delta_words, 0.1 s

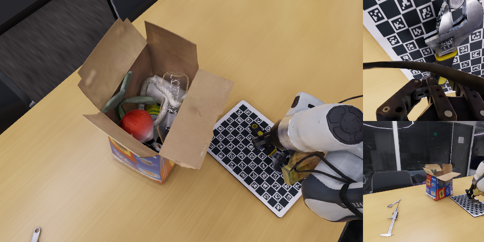R 227 765 409, -15 90 40, -93 1 -38, 26. Camera 815, 0 86 52, 100 0 0

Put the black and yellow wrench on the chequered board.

R left 8 down 14 near 5 tipaway 1 ccw 1 tipleft 1 close 26
